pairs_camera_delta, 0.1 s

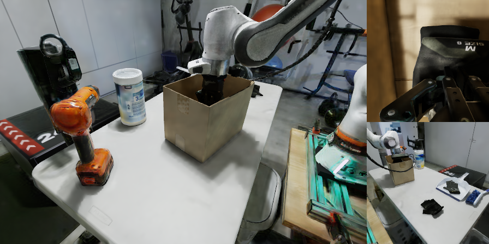R 99 -24 672, -1 83 55, 72 39 -57, 13. Camera 439, 3 -83 -56

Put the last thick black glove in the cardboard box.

position x=-3 y=+7 z=+4 rotation rx=+0.2 ry=-0.9 rz=+0.4 grip=-13
